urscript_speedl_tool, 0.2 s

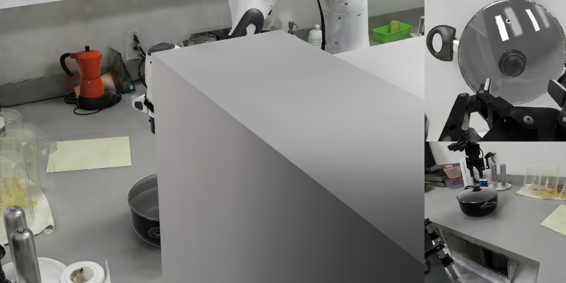R -122 827 1363, 1 100 0, 13 0 -99, 88. Camera 1025, 0 48 88, 100 0 0

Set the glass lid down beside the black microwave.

speedl(in_tool([0.000, -0.001, -0.002, 0.00, 0.00, 0.00]), a=5)
rq_move(0)
